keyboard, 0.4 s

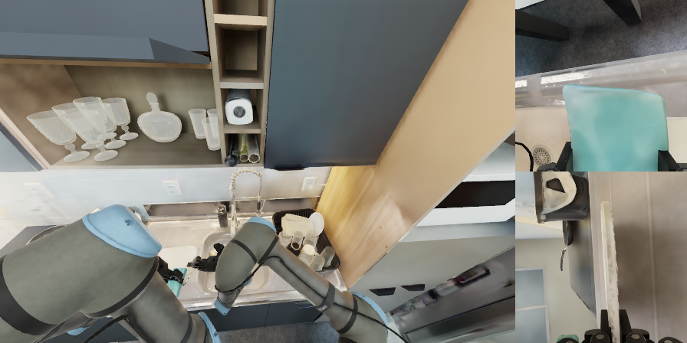R -325 943 392, -95 31 7, 31 95 -2, 10. L -357 904 302, 32 95 -2, -94 32 6, 67. Camera 1157, 2 61 79, 100 -3 0

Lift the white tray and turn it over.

R> x10 L> a1 r4 s1 x40
